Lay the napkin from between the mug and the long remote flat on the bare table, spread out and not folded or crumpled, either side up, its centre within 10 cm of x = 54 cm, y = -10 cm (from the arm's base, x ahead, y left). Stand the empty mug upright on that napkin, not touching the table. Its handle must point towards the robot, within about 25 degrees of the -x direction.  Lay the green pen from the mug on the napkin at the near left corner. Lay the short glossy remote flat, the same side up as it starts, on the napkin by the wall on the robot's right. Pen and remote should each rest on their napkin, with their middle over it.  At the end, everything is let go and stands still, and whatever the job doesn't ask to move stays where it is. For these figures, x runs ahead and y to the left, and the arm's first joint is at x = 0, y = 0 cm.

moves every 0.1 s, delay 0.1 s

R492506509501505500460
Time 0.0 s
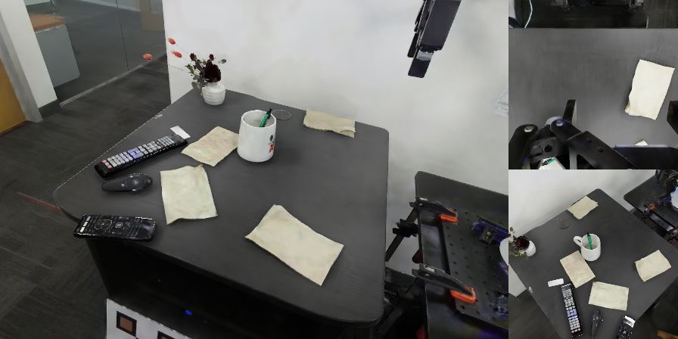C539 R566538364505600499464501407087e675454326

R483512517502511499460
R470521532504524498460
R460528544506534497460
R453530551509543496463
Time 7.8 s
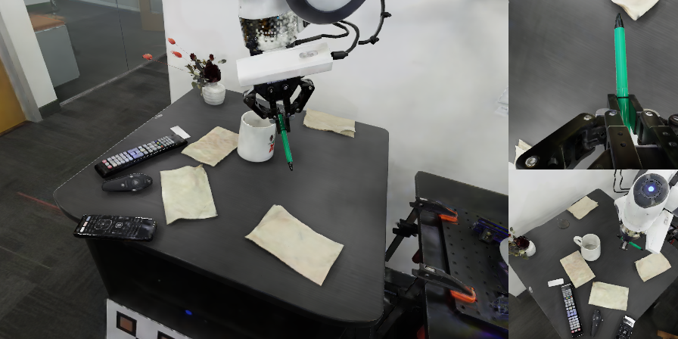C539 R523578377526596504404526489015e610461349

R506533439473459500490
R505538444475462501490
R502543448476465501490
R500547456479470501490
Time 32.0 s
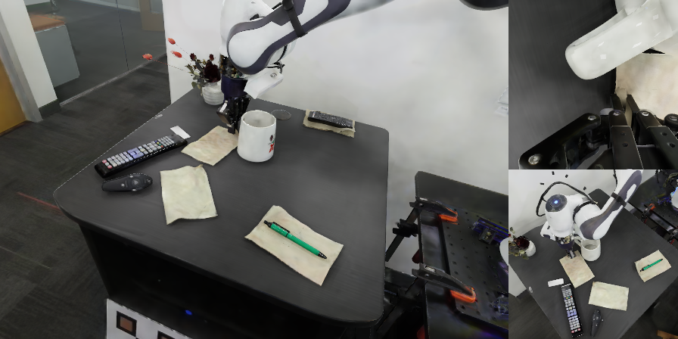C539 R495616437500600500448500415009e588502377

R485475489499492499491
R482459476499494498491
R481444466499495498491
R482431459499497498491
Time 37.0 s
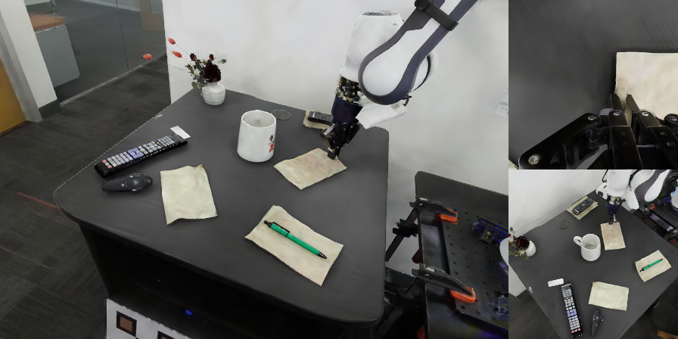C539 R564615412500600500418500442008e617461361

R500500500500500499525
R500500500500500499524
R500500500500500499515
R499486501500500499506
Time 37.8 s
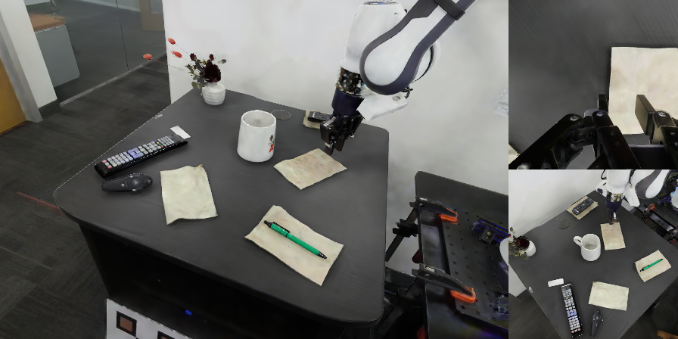C539 R562608412500600499419500442033e621459358

R443430514503497496500
R430445518503497495500
R422459521503497494500
R422474523503497494500
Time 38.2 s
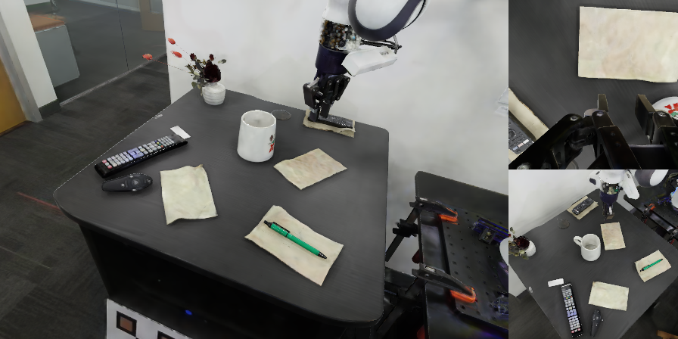C539 R546586414500600502421501438033e624456353

R424487524503498494500
R438498523503499495500
R450503521502500495500
R469507516502500495500
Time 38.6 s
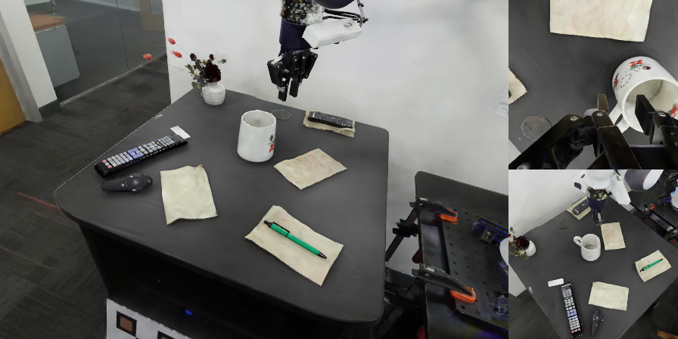C539 R526577418502600503424504436033e616460355

R482507513502501496500
R490507509502501497500
R494505507502501497500
R496505505502501497500
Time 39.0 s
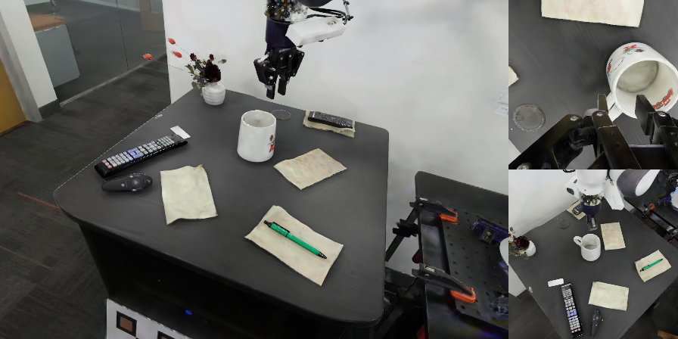C539 R521578420503600503424505435033e611464358

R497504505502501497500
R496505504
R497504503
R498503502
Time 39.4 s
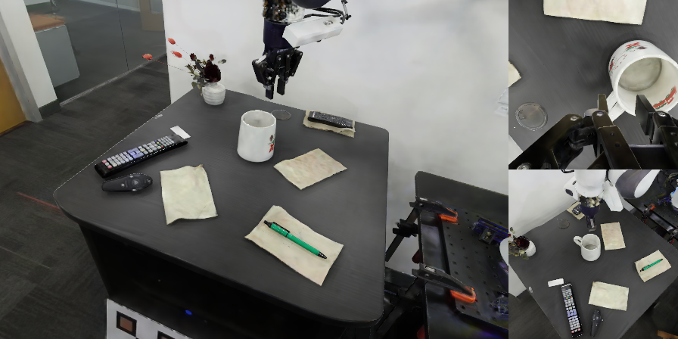C539 R520579421505600505423507436033e609465358

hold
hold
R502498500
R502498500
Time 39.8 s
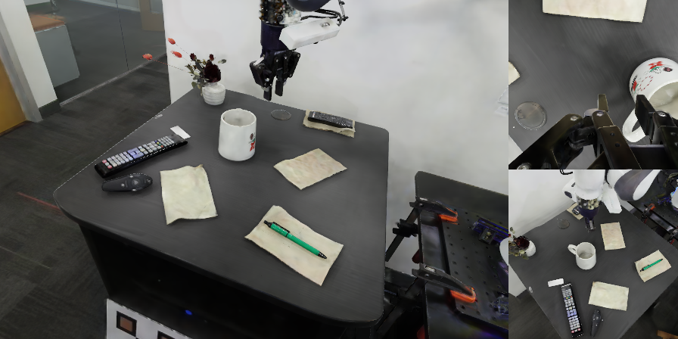C539 R520580422506600505423508436033e608466359

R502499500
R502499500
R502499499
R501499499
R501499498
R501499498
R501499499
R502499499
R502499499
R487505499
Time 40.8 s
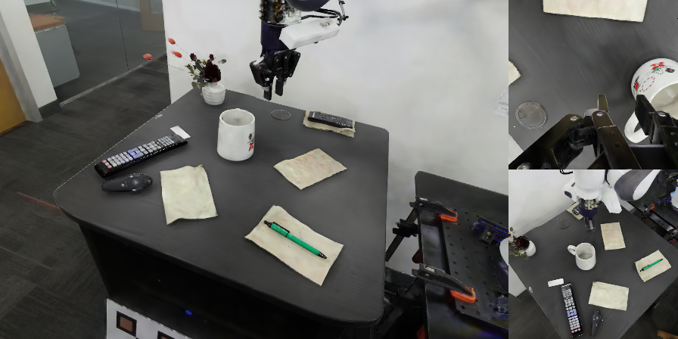C539 R520579422506600505423508436033e608466358

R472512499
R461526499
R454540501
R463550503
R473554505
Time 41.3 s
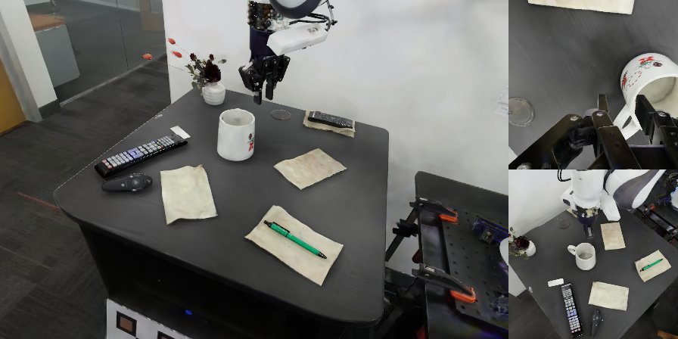C539 R513584420506600506424509436033e603469359

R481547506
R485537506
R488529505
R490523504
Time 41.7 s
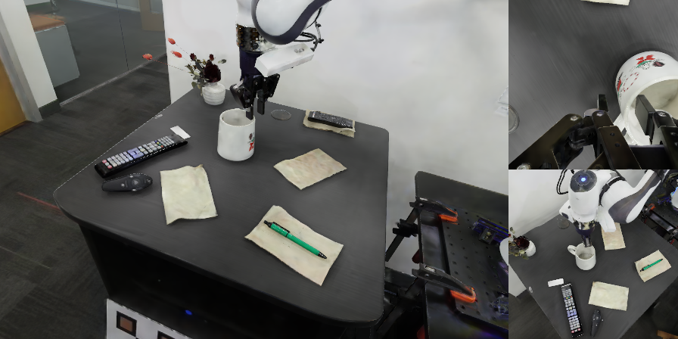C539 R510594420508600506424510435033e597475361

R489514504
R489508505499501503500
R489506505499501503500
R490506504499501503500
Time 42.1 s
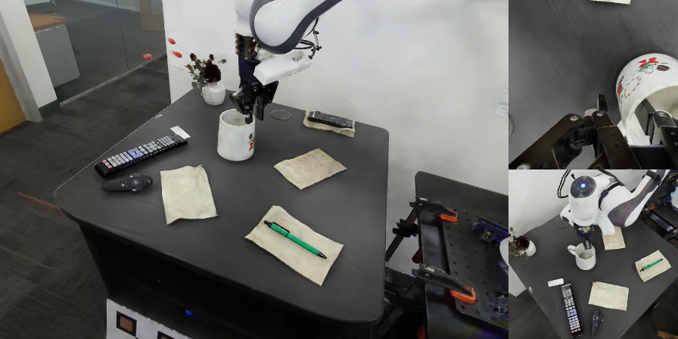C539 R509597421508600506424510435033e596477362

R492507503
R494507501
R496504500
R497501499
